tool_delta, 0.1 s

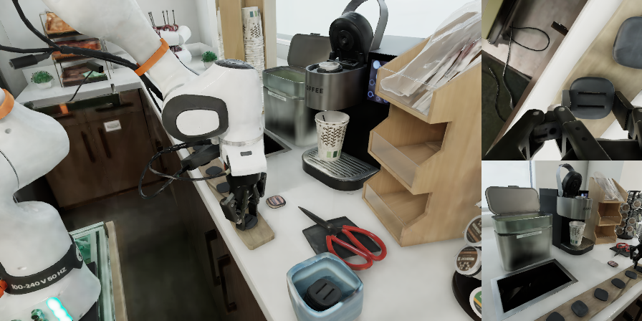R -25 450 527, -1 100 0, 59 0 81, 43. Camera 478, -4 49 87, 100 9 0

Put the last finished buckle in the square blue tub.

R484491442500500502459
